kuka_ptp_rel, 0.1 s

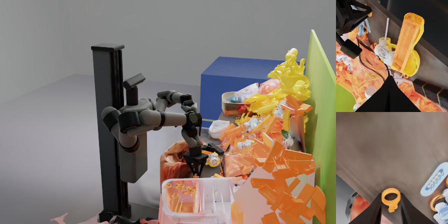R joints 35 144 86 -128 103 75 -23, 428 -152 14, 12 -6 -99, 89 -43 13, 23. L joints 59 96 114 -149 30 -13 -50, 362 63 108, 48 -61 -63, -23 61 -76, 0. Torso joints 313. Base. Camera 867 -1566 847, -36 87 -34, 93 38 0

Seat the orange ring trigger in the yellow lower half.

R: PTP_REL {A1 -0.47, A2 0.00, A3 -0.06, A4 0.03, A5 0.01, A6 0.16, A7 -1.07}
R: GRIP(15.9)
